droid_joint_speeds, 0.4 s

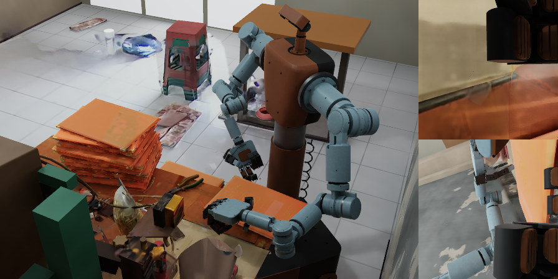R joints 134 -97 7 84 61 -56 -2, 260 105 42, 32 81 49, 58 -58 57, 57, tips -75 -69 112, -85 -134 118, -64 -151 116, -14 -82 62, 5 -92 53. L joints -100 -61 -111 70 -98 -89 -86, 427 367 20, -11 15 -98, 76 -63 -18, 127, tips -76 53 119, -110 196 100, -85 208 96, -12 82 61, 8 92 53. Camera 910 1474 1221, -28 -78 -56, -94 34 0

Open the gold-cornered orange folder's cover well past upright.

[0.05, -0.05, 0.05, 0.02, 0.00, -0.06, 0.05, 0.60, 0.000, 0.000, 0.000, 0.006, 0.013, -0.002, 0.000, 0.000, 0.000, 0.000, 0.000, 0.000, 0.000, 0.000, 0.000, 0.00, 0.00, 0.00, 0.00, 0.00, 0.00, 0.00, 0.13, -0.005, 0.001, 0.000, 0.008, -0.014, 0.010, 0.000, 0.000, 0.000, 0.000, 0.000, 0.000, 0.000, 0.000, 0.000]
